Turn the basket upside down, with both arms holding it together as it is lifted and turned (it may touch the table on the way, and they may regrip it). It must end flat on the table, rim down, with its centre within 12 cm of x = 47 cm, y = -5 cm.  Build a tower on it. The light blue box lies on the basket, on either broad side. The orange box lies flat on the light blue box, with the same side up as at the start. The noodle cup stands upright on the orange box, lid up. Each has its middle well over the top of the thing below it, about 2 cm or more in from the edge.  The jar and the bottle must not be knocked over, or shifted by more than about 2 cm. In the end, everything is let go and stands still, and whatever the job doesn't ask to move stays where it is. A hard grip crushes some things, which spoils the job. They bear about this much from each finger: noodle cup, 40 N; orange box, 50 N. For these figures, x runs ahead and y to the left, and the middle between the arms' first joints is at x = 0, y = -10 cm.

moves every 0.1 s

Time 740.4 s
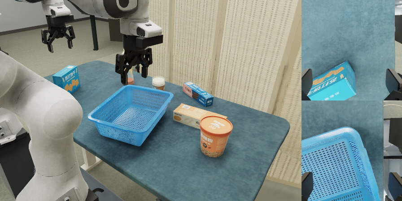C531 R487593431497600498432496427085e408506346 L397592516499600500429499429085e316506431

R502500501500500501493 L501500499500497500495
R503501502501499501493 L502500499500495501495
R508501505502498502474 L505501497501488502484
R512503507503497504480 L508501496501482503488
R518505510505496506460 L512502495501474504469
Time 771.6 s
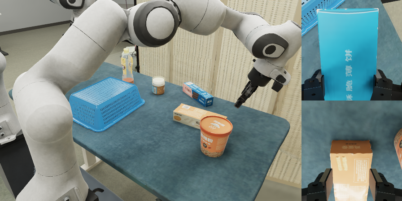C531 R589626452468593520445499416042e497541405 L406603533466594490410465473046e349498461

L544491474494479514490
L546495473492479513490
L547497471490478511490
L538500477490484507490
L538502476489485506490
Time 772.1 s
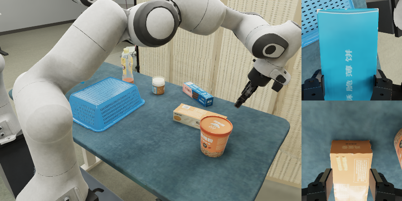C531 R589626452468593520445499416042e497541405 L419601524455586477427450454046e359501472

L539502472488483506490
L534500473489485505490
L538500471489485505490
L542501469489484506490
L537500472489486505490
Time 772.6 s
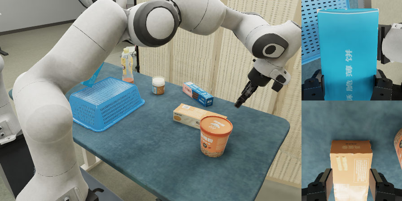C531 R589626452468593520445499416042e497541405 L430603515454580461442439445046e367506481

L538502472489486505490
L538503471488485505490
L534506475489487504490
L529509479490489503490
L521513485491493501490
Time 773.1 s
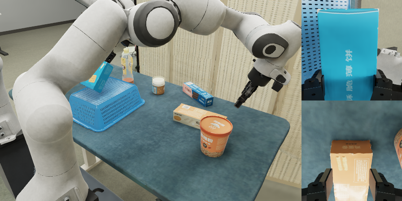C531 R589626452468593520445499416042e497541405 L439606508455573449456432441046e374511487

L515514489492496500490
L512513491494498499490
L511513492495498497490
L511510492496498496490
L510508492497498496490
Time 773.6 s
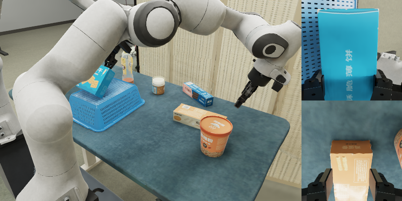C531 R589626452468593520445499416042e497541405 L440613507454570446459429443046e378514491

L509504492497498496490
L509503492497498496490
L509502492497498496514
L509501492497498496509
L509500492496498497527
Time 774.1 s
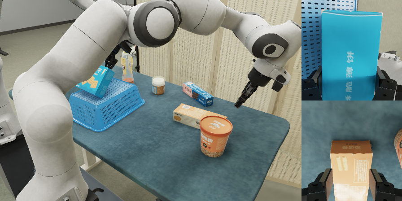C531 R589626452468593520445499416042e497541405 L440613507454570446459429443055e378514491

L509499493496498497519
L510502494495498497526
L512504496495499498516
L515511501494499499512
L518518505493499499500
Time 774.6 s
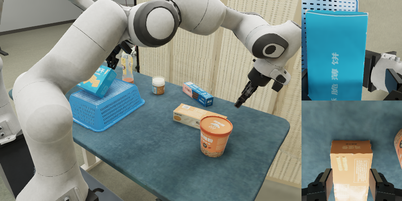C531 R589626452468593520445499416042e497541405 L441615508454570445460428443084e379516492

L519524507492499500500
L518527509491499501500
L517527508491500502500
L515526507491500502500
L515521507493501501500
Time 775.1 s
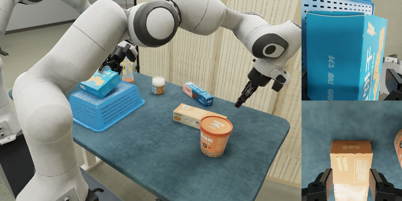C531 R589626452468593520445499416042e497541405 L445625512453564440463424447084e386525499

L515516509494501501500
L516508512495501500500
L518502514496501499500
L520494517498501497500
L521490518500501496500
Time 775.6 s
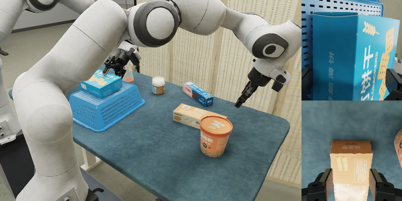C531 R589626452468593520445499416042e497541405 L449629516452562438464422449084e390532503

L519476517504501493500
L517465514508501491500
L512454508512501488500
L506446502515501485500
L500450496516501485500
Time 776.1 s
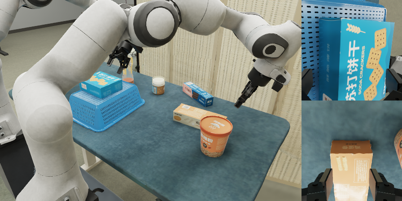C531 R589626452468593520445499416042e497541405 L455617522459574447457433440084e387527500

L493458490514501487500
L489475489509501491500
L490491489505501494500
L493502492502501496500
L496507494500501497500
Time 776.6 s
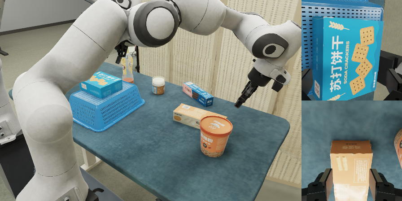C531 R589626452468593520445499416042e497541405 L453607520465582455452443433084e380516491

L498507496
L499505497499501497500
L499502497499501497500
L499499497499501497500
L499496498
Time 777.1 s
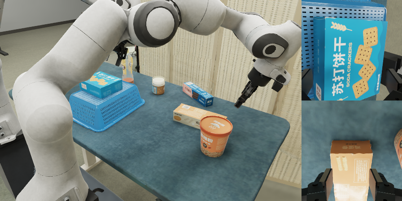C531 R589626452468593520445499416042e497541405 L453609520465583456451444433084e379515491

L499495498
L500496498
L501498498
L502501498
L502502498
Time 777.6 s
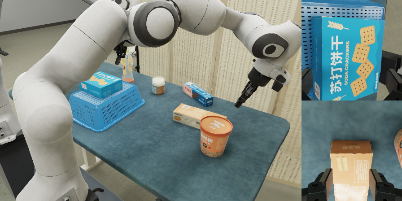C531 R589626452468593520445499416042e497541405 L453608520466583456450445434084e378514490

L502502498
L502501499
hold
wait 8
L506500499500500499500
L511500497501499498500
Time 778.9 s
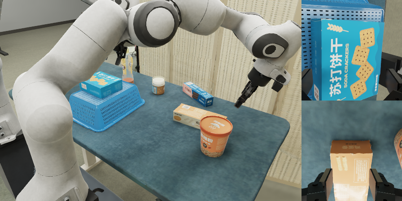C531 R589626452468593520445499416042e497541405 L453608519467583455450445434084e378514490

L524500493502499495487
L535500488504498492487
L551499482505497489472
L561499477507495487484
L567502474508494486475
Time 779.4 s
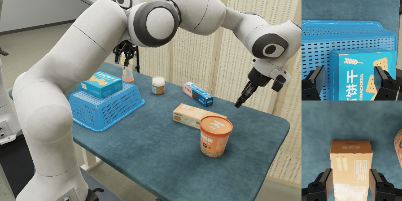C531 R589626452468593520445499416042e497541405 L469608514482589458444456430057e380514489

L569505473508494485489
L568512474508494485486
L567519474507494485500
L564526475507494486500
L563531475506494486500
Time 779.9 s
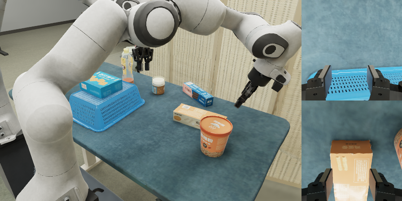C531 R589626452468593520445499416042e497541405 L496612505505594467441477423042e385517486

L562532475506494486500
L561531475507494486500
L557528476506495487500
L553524477506495488500
L545519482506496491500
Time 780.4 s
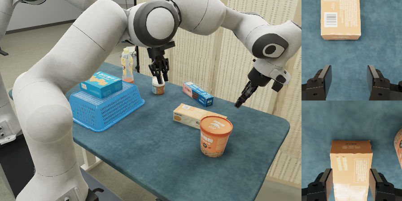C531 R589626452468593520445499416042e497541405 L516623496524593474443492418042e393523485

L539515487506497492500
L527509495505498496500
L516505501504499499500
L509502504504499500500
L506500505504499501500
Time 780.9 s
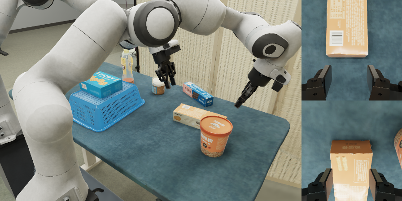C531 R589626452468593520445499416042e497541405 L525626492532592476445497417042e398527484

L505501504504500501500
L504501502504500501500
L504502500503500501500
L503502499
L502502499
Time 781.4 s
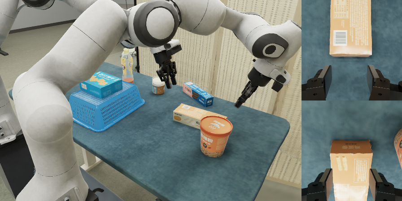C531 R589626452468593520445499416042e497541405 L526626493531593479445500416042e398527483

hold
L499500502
L498500502
L498499501
hold
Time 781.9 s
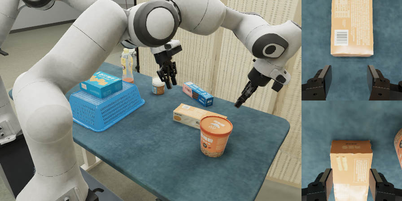C531 R589626452468593520445499416042e497541405 L526627493531593480445500416042e399527483

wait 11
R499504500 L499503499
R499508500 L499507498
R498521501 L500519497
R497532501501499499500 L500532496
R496544502 L502545495
R496551503 L505554495500499499500
R495544503 L507548496
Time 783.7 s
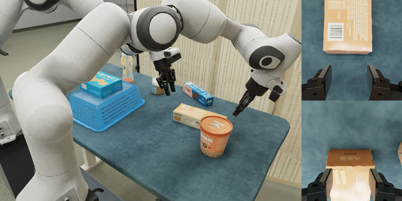C531 R588636451467592520445499416042e498544406 L525635492529593479446498416042e401530484

R494543504 L509548496
R494541505 L510547497502500497500
R495532505 L510537499502501497500
R495532505 L511538500502501497500
R495533505 L512540500502501498500
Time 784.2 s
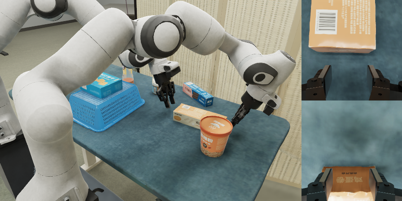C531 R587651452467592520445498416042e500549408 L525650490529593478446497416042e405538486

R493529506 L515536500503501498500
R492525507 L517533499503501497500
R490516508 L519523498503501497500
R489508509 L520514498503501497500
R488503510502499499500 L519507498503501497500
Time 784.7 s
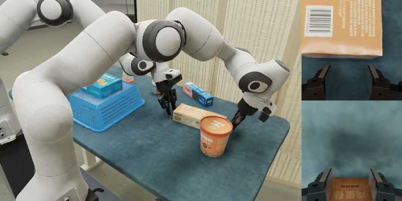C531 R585659454467592520445498416042e501552409 L528659488530593477446497416042e409544486

R487500510 L518504498503500497500
R486499510502499500500 L516504498502500497500
R485498509502499501500 L515504497502500497500
R483497510 L516504496502500497500
R481496511503500502500 L517503494501499496500
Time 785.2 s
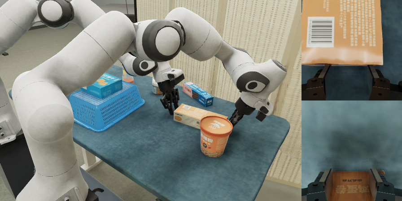C531 R583659456466592520446498416042e500552410 L530658487531592477445498416042e410545485

R478491512503500503500 L518497491501499496500
R475486513503500504500 L519491489501499495500
R473475511503500504500 L518481488501499495500
R471466509503499504500 L516470485501499495500
R469462508503499504500 L514465484501499496500
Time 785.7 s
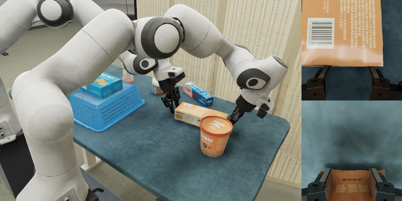C531 R584655456467592521446500416042e499549410 L532655487532592478445499416042e410544485

R467463506502499505500 L511464482500499496500
R465473507501499506500 L509473482500499497500
R464484507501498506500 L508483482500499497500
R465493508500498506500 L508491482499499497500
R466497509500498506500 L509495483499498497500
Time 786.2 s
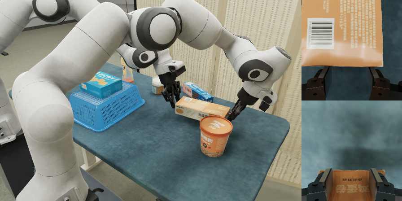C531 R584648455468592523445501417042e497544408 L532649487532592478445500417042e408540484

R467498510500498506500 L510495483499498497500
R468497510500498506500 L511494484499498497500
R468496511500498506500 L512494484499498497500
R469496511500498505500 L512493484499498497500
R467490512500498505500 L511487485499499497500
R465484513500498505500 L510481487499499496500
R460468516500499506500 L506465489499500496500
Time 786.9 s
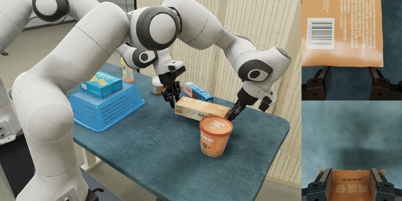C531 R584647455468592523445501417042e497544408 L531648487532592478445500417042e408540484

R455453518500499506500 L503451492499500496500
R444440521500500506500 L494438495499501497500
R446452519499499506500 L496449492498501496500
R438450519499500506500 L490446491498501496500
R427455520498500506500 L479451492497502496500
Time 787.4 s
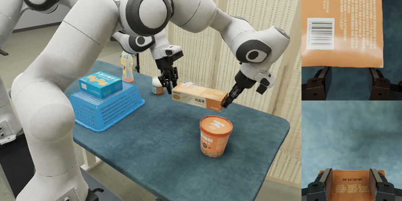C531 R580631459469592525443503418042e492534407 L528632491531593480444501417042e401530484

R432469516498500506500 L485465488497502496500
R423469518498500506500 L477464491496502495500
R434480514498499506500 L487474486496502495500
R431483515498499505500 L484476486496501495500
R428484516498499504500 L480476487497501495500
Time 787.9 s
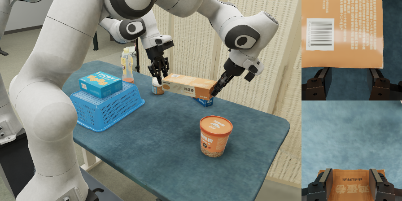C531 R567619463467591525442501419042e482522405 L516622496530593479442500418042e391520483

R423484518498499503500 L476475490497501495500
R431488516498499503500 L484478487497501495500
R440491513498499503500 L493481484497501494500
R438490513498499503500 L491480484497501494500
R433488514498499503500 L486478486497501494500
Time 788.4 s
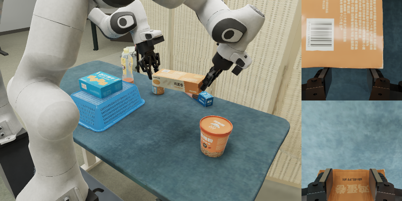C531 R556614466467591525441501419042e474515403 L505617499529593479441500419042e383513482

R425485517498499502500 L478475491497502495500
R432488517 L485477489497501495500
R441491514 L494480486497501495500
R439491513 L491481485497501495500
R433491514498499502500 L485481486497501495500
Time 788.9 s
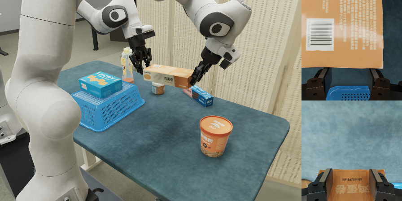C531 R545610469467591525440500420042e467510400 L495612503529593478440499420042e375508479

R424489517 L477479490497502495500
R432491516 L484481489497501495500
R442493513 L494483485498501495500
R440495512 L492485485498501495500
R433496513498499500500 L485486487497501495500
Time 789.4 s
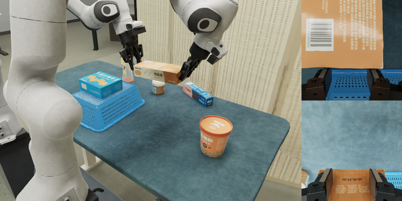C531 R536606472466591526440500420042e461506397 L486609506528593478440499420042e369504475

R423496516 L476486491497502495500
R431497515 L483487490497501495500
R442497512 L494488486498501495500
R440499511 L492489485497501495500
R434501512498499500500 L486491487497501495500
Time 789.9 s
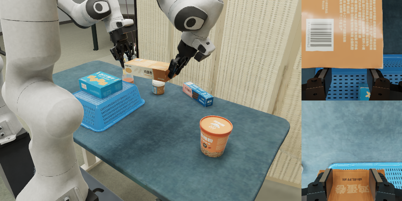C531 R524605475466591526439500421042e455503393 L474608510527593477439499421042e362501471

R424502516 L476492492497502495500
R430501515 L482491491497501495500
R428500515 L479490491497501495500
R427499515499499499500 L478489491498501495500
R423500515 L474490492497502495500
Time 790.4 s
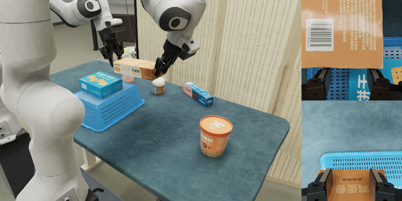C531 R510605480466591525438499421042e449501390 L460608515527593476438498421042e356499466

R432500513 L483490489498502494500
R431500513 L481491490497502494500
R430500513500500499500 L479491490497502494500
R425500514 L475491493497502495500
R433500512 L483491491498501495500
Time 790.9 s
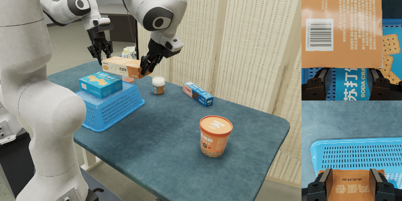C531 R495605484467592524438498422042e444499386 L446608520526593476437497422042e351498461

R432500513 L481491491498501495500
R431500513 L479492491498502494500
R426501514501500500500 L475492493497502494500
R423504516 L471496495497502495500
R422506516 L470498495497502495500
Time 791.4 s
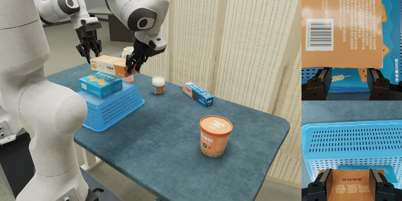C531 R480606489468592523437498422042e440499384 L431608525527593475437497422042e346498458

R433506512501500499500 L481499491498502495500
R438510510 L485504489498503495500
R442513508 L490507488498503496500
R450511506 L497505486498503496500
R454514506 L500509485498503497500
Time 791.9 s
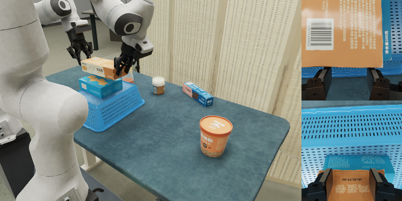C531 R469610491468592523437498423042e438498384 L420611528527593474437497423042e344498456

R458515506 L504510485498502497500
R461514506 L506510485499502497500
R464515507 L509512485499502497500
R467515507501499499500 L512512485498502497500
R469515507 L513512485498502497500
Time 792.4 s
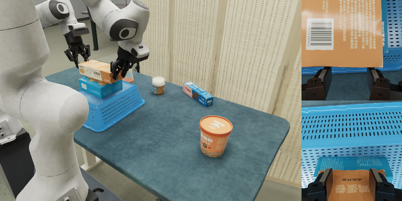C531 R466614491468592524436498423042e437498384 L417615528527593474436497423042e344498457

R470514508 L515512486498502497500
R472511509 L516511487498502497500
R473511509 L517511487498502497500
R473511509 L517512486498502496500
R473512508 L517512486498502496500
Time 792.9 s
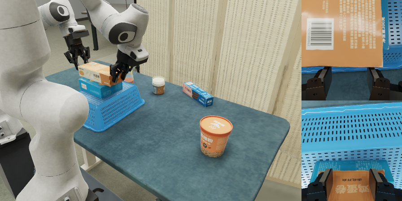C531 R465617491468592523435497424042e438499386 L416618528526593474436497423042e344498458

R474509508501497499500 L517510485497501496500
R475507508501497499500 L518508485497501496500
R475504508502497499500 L519506485497501496500
R476503508502497499500 L519505485497501496500
R476503509502497499500 L519505485497501496500
R476503509502497499500 L519505485497501496500
R476503509502497499500 L519505485497501496500
R476503509502497499500 L519505485497501496500
R477503508502497498500 L518505486498501496500
R478503507502497498500 L516505487498501496500
R482503505502498498500 L513504491499501496500
R486502502502498498500 L511503494499501496500
R491501499502498497500 L506502498500500496500
R497500495502498497500 L502500503501500497500
R501492492502498497500 L498491506501500497500
R505484489502498496500 L495483510502500497500
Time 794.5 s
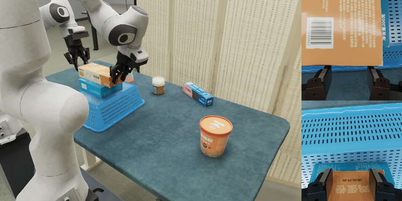C531 R465618490468592523435497424042e438499386 L416618528526593474436497423042e344498458

R508469486502498496500 L493468511502500497500
R509457483501498496500 L491456511502500497500
R513452478500497496500 L497450505
R517452474499497496500 L504450499
R526464468499498496506 L519460487501498499506
